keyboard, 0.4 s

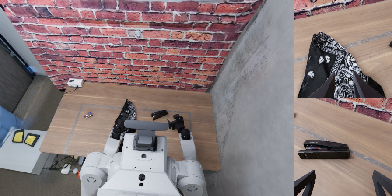R 239 1232 550, -32 48 82, 92 -5 38, 82. L -134 1239 558, 31 47 83, 93 4 -37, 26. Camera 1363, 2 85 52, 100 -2 0

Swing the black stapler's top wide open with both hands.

R> a10 f6 w25 k4 q15 l4 x1 L> d51 f6 w2 k3 e11 j2 x1
